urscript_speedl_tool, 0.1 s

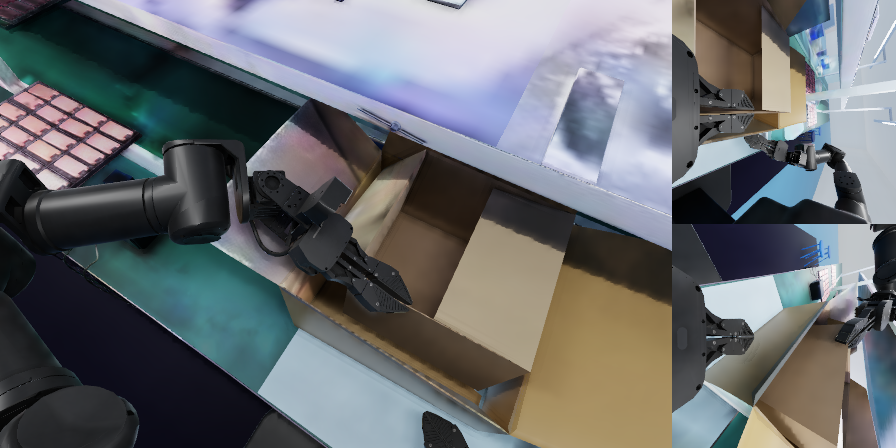R 154 658 32, -36 52 77, 90 -3 44, 0. L 92 495 179, 78 46 -42, -50 4 -87, 8. Camera 758, 0 84 54, 100 0 0

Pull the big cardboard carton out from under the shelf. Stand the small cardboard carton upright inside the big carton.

speedl(in_tool([0.000, 0.000, 0.000, 0.00, 0.00, 0.00]), a=5) # right
rq_move(255) # right
speedl(in_tool([-0.123, 0.007, 0.059, 0.00, 0.00, 0.00]), a=5) # left
rq_move(255) # left
